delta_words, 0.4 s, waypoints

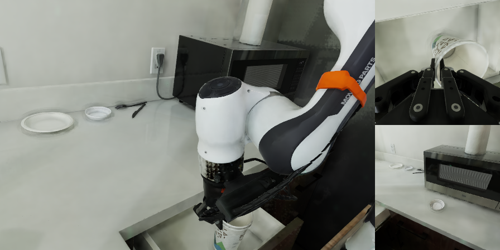R 137 439 433, 21 97 11, 84 -23 49, 9. Camera 406, 5 42 91, 99 -13 0

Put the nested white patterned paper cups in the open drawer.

R left 8 down 7 tipnear 1 tipleft 2 close 1
